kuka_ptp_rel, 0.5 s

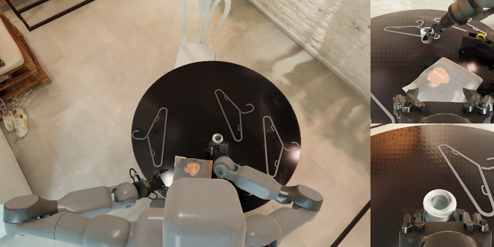R joints -26 38 -40 115 90 -13 63, 513 -162 97, 71 2 -71, 3 -100 0, 57. L joints -11 -9 89 -141 -57 16 -17, 280 74 180, 46 -62 -64, -81 -59 0, 89. Camera -2 -12 1389, 43 2 -90, 3 -100 -1

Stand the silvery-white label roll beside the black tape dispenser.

R: PTP_REL {A1 -6.57, A2 -5.00, A3 -0.61, A4 7.78, A5 -4.21, A6 5.00, A7 2.72}
R: GRIP(44.8)
L: GRIP(89.4)
